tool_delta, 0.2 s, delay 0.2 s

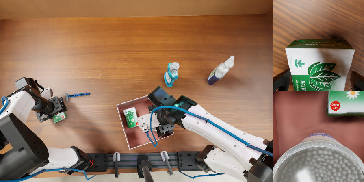R 82 723 93, -25 97 -7, -32 -2 95, 79. L -363 769 143, 1 100 -1, 89 0 46, 73. Camera 787, 0 95 30, 100 0 0

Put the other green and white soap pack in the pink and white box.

R499500502501500500486 L499500501500500500490
